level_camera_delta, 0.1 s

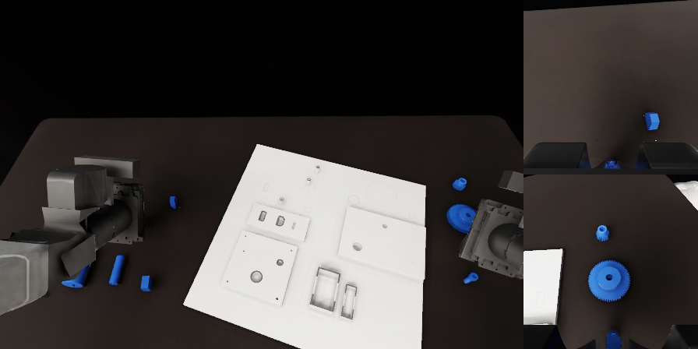R 373 523 217, 25 74 63, 93 0 -38, 36. L -240 543 284, 7 68 73, 100 1 -10, 11. Camera 559, 0 80 59, 100 1 0

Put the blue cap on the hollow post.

R504506505504500498499 L500474505503499499489
